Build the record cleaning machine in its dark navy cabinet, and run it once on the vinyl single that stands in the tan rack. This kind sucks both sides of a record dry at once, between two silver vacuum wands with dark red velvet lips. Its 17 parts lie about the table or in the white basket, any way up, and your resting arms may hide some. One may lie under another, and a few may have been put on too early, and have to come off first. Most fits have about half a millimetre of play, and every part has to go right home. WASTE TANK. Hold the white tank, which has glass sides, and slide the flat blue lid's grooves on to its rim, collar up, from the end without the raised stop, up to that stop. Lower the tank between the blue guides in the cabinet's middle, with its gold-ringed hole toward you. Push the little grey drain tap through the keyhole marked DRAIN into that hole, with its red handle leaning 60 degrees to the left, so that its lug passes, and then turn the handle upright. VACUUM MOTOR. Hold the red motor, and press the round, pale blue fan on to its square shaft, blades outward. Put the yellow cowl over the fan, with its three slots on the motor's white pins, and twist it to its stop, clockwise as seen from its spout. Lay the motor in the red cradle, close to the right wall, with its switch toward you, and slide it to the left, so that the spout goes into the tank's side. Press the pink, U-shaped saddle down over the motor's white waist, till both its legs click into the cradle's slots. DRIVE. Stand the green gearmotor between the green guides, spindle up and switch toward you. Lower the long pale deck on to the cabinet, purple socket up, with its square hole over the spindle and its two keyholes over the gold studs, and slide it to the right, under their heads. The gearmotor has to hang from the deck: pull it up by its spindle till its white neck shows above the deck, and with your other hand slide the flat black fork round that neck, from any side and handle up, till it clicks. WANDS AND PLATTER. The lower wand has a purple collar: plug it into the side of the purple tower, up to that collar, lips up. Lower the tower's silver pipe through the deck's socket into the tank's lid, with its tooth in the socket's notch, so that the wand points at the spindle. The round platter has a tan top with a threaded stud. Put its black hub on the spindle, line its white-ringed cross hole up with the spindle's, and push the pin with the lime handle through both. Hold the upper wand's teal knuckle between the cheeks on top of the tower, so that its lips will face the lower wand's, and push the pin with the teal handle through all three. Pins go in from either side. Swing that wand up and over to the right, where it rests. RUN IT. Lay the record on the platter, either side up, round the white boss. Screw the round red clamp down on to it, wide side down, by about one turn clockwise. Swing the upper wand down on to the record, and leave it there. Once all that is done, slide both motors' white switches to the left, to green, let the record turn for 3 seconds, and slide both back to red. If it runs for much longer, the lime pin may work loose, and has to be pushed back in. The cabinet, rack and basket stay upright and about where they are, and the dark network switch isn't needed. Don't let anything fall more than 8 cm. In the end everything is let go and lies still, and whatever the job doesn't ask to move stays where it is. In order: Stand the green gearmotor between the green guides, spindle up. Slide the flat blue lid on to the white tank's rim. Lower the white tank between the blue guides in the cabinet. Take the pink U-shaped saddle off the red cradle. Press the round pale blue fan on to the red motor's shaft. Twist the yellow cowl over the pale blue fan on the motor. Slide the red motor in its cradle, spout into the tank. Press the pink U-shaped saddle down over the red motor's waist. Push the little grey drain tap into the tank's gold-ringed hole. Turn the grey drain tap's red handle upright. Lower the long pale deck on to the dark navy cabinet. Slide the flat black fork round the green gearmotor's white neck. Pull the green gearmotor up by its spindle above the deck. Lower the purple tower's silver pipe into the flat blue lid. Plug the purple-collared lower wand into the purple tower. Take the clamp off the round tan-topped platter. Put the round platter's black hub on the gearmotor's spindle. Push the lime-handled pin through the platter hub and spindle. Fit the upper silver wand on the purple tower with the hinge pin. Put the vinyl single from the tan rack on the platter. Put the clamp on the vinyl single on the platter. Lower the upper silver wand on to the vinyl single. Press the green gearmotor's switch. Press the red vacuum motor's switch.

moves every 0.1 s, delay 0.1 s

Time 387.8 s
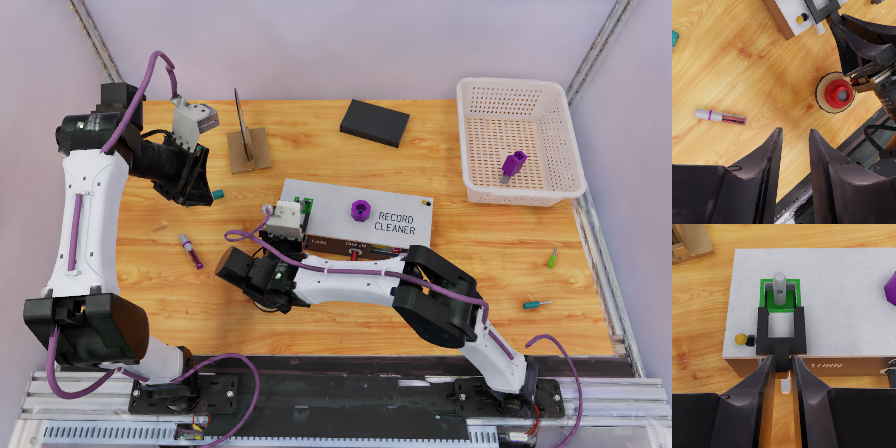C559 R478711374516527595599500484012 L446675372554578530568480429021

L540501540520539527500
L536500535519537524500
L533500530518535522500
L533498528517534521500
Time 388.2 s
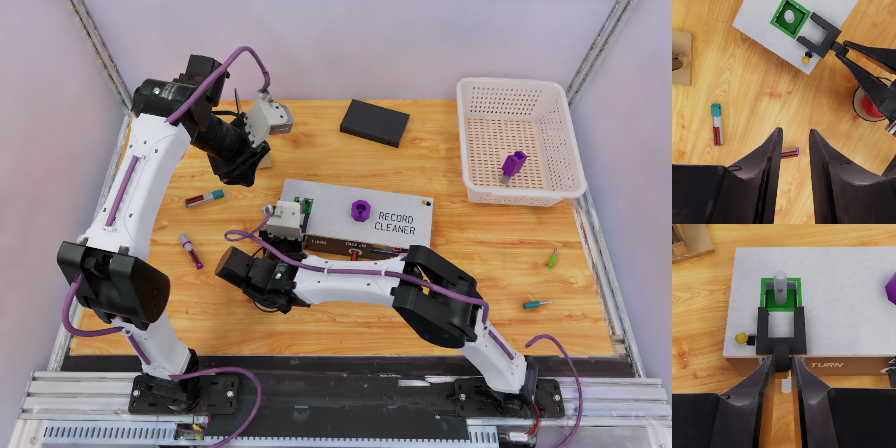C559 R478711374515527595599500484012 L461677382549585521538501408021

L533501528517533520500
L535503529516532519500
L527516524511526516500
L520526520507519514500
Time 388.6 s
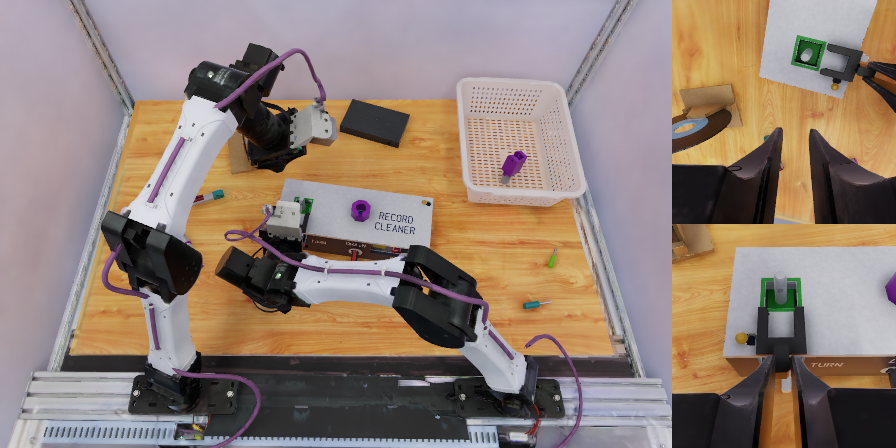C559 R478711374515527595599500484012 L475678390543589516504516401021

L507539512500511513500
L500544509497505511500
L498550506494503511500
L497552506493502510500
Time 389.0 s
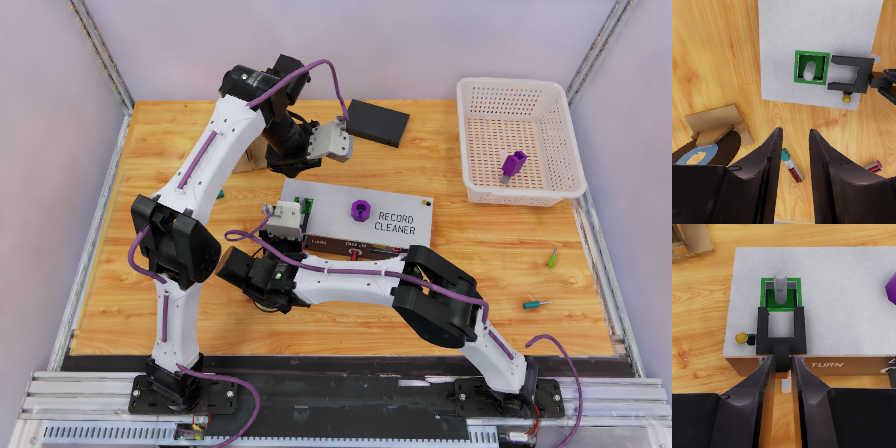C559 R478711374515527595599500484012 L480690393536593507487512402021

L498548507495502509500
L498544506495502509500
L498528506499502507500
L499514507502502505500
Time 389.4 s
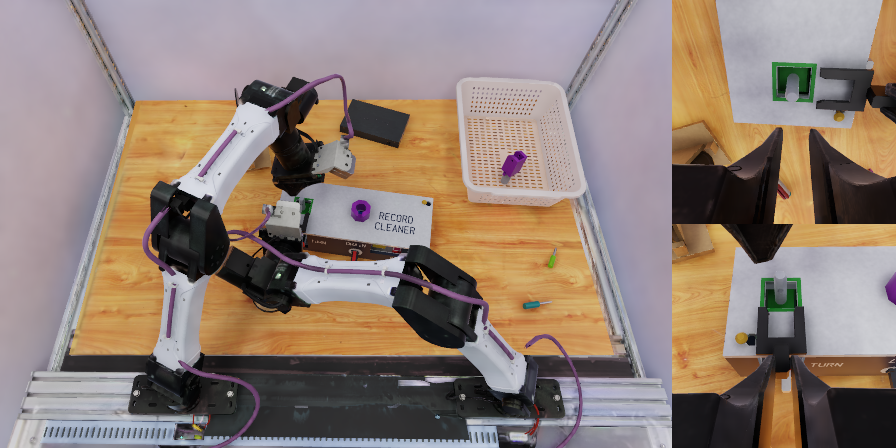C559 R478711374515527595599500484012 L480705392530595496487500401021

L498504505504502504500
L498500505504502504500
L498500504504502504500
L497500504504502504500
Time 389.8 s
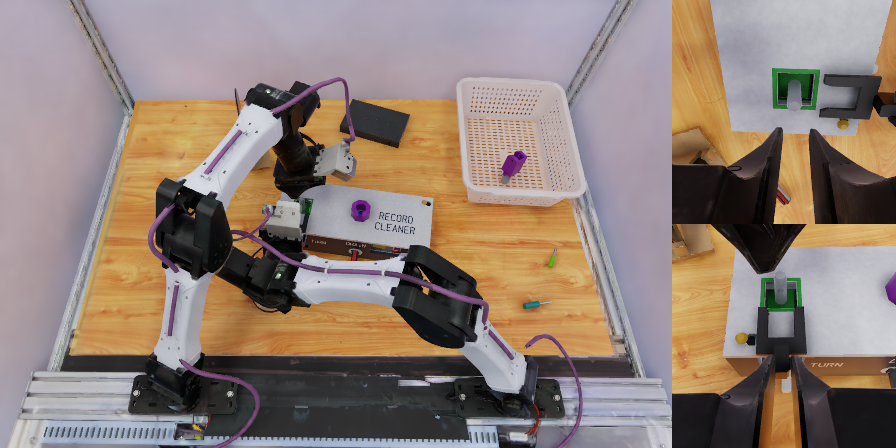C559 R478711374515527595599500484012 L480707393529596495486499401021

L498500503504502503500
L499500502503501502500
hold
L500496501
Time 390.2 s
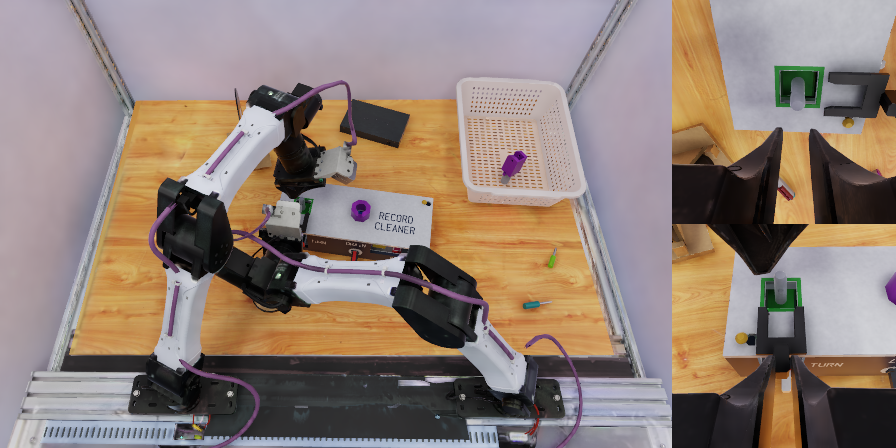C559 R478711374515527595599500484012 L480708394526596496485500401021

L500495501
L500495500
L500495500
L500495499
L500495499
L500495500
L500496500
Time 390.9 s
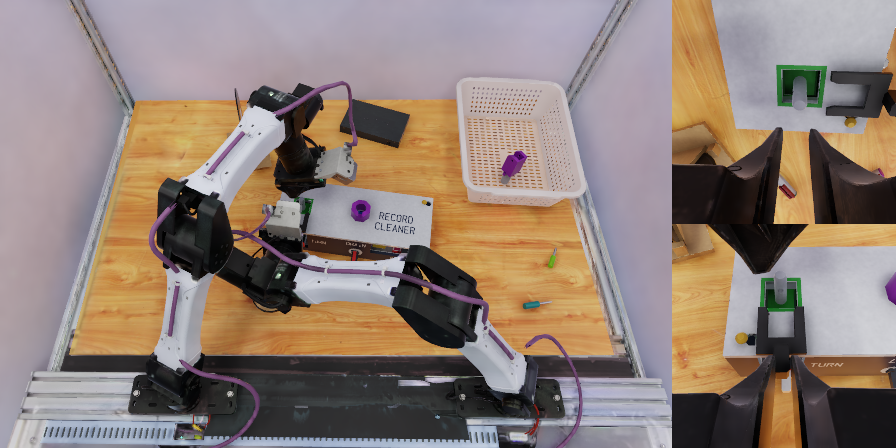C559 R478711374515527595599500484012 L480708394525597497485501401021

L500497500
L501498500
hold
hold
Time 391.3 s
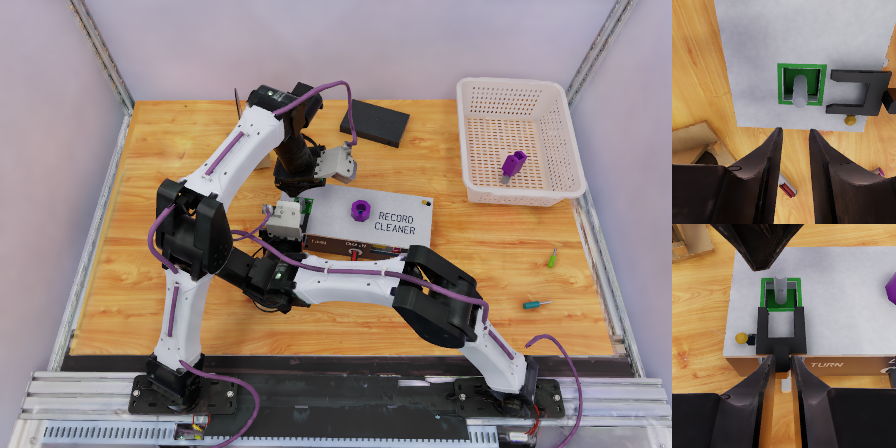C559 R478711374515527595599500484012 L480708394526597498485502401021

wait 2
L502498499498501496505
L504496498497502492505
L504490498496503485500
L504485498495503479500
